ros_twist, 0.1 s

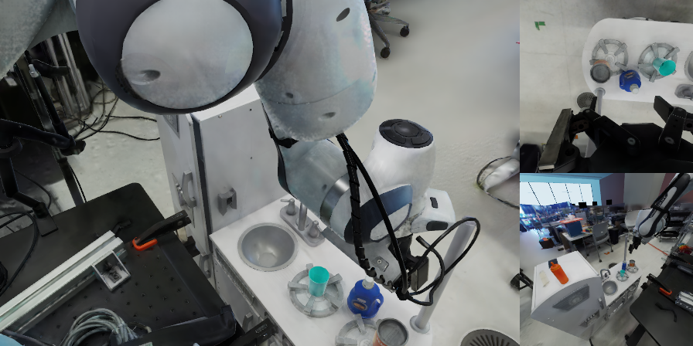R 633 -102 252, 13 -2 -99, -12 99 -3, 88. Camera 190 -365 924, 40 62 -67, 84 -54 0

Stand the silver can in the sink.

twist: {linear: {x: 0.007, y: -0.065, z: -0.109}, angular: {x: 0.03, y: -0.04, z: -0.12}}
gripper: {position: 0.088}
